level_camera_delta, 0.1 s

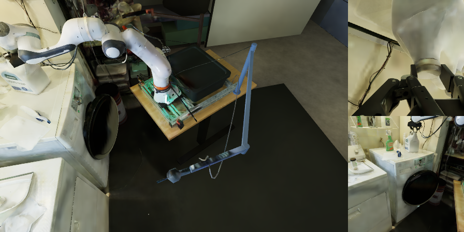R -911 705 965, -45 77 46, -72 0 -69, 39. Camera 965, 0 80 60, 100 0 0

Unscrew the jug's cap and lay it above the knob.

R501499501500478500461
